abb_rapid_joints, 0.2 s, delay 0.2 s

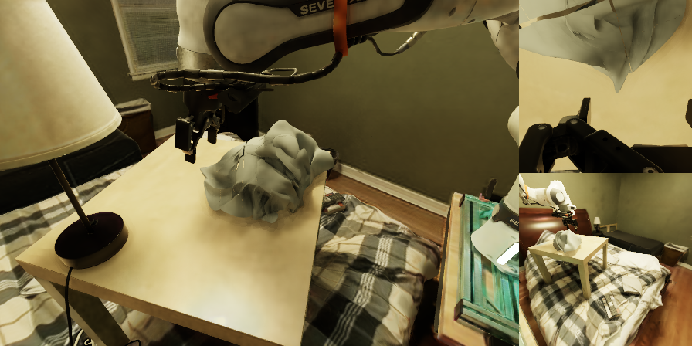R joints 59 42 -39 -68 22 112 7, 659 416 545, 20 6 -98, -26 97 1, 87. Camera 267 732 818, 49 -66 -57, -82 -57 -4
MoveAbsJ [58.9,41.5,-39.4,-67.9,22.2,112.4,7.3], vmax, fine, tool0;
g_MoveTo 87.3;

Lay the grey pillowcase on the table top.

MoveAbsJ [60.4,31.9,-43.1,-70.8,17.5,105.9,5.2], vmax, fine, tool0;
g_MoveTo 87.6;
